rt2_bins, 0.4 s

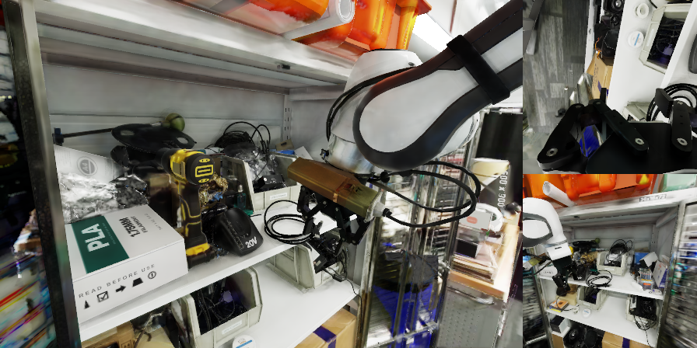R 526 119 55, 27 3 -96, 88 39 26, 68. Camera 167 443 286, 87 -45 -21, -45 -89 3

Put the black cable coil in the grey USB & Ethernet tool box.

0 152 122 129 137 111 71 76
